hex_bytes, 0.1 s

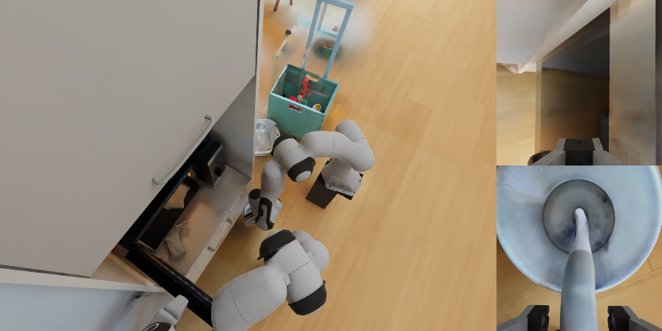R 74 1620 422, 13 97 -21, 86 0 51, 45. L -234 1062 -48, 29 83 47, 45 -56 70, 0. Camera 1789, 0 90 43, 100 0 0

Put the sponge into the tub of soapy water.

7BD81572E8008008006B3800800800800800800FFF
